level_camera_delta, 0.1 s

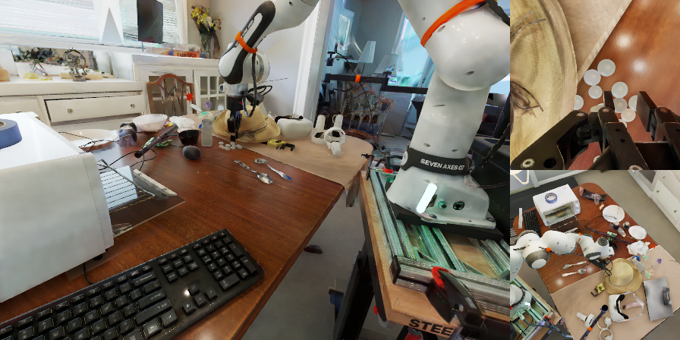R -62 305 976, 0 100 0, -19 0 -98, 29. Camera 356, 3 42 91, 100 -8 0

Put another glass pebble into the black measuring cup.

R502517496500500500501
